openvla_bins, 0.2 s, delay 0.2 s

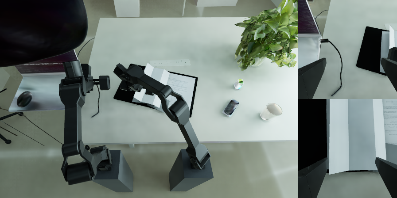R -44 -53 946, 20 16 97, 95 20 -23, 73. L -264 -88 783, -1 -29 96, 100 -2 1, 86. Camera 876, -1 -55 -83

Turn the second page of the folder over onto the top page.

131 125 121 128 129 129 255 128 128 128 128 128 128 255
